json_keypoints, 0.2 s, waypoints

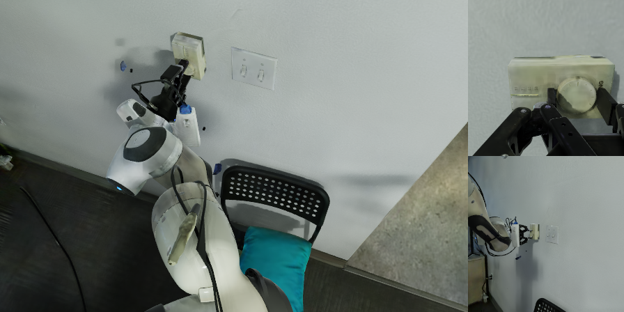R 766 337 473, 100 -6 0, 0 0 -100, 48. Camera 132 20 1243, 48 14 -86, 29 -96 0
{"arm": {"points": [646.0, 343.2, 473.1, 766.0, 336.6, 506.7, 765.7, 336.4, 438.7]}}

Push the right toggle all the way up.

{"arm": {"points": [639.0, 334.8, 473.4, 759.0, 328.1, 506.5, 758.6, 327.8, 438.9]}}
